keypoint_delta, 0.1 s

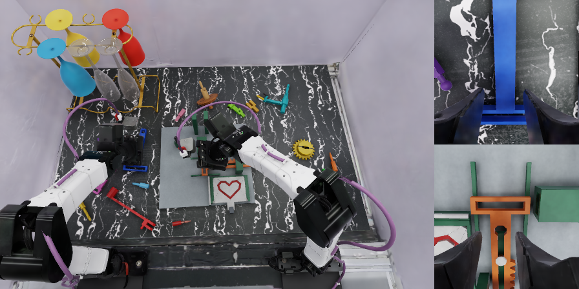R -12 771 239, -53 85 -3, -6 0 100, 38. L -285 806 274, 4 86 51, 100 0 -8, 44. Camera 839, 1 93 37, 100 -1 0

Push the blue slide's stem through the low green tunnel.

R500500500500500495500500504 L499513492496504493505504492
